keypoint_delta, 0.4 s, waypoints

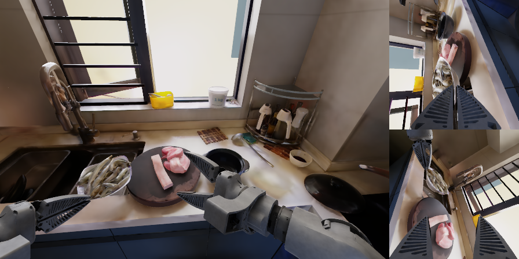R -25 353 309, -72 24 65, 15 -86 49, 109. L -329 441 282, 44 44 78, -10 89 -44, 5. Base. Camera 580, 1 54 84, 100 -1 0

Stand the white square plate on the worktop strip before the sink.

R500500500499504497500497502 L484500493493496505491505501 B500500500
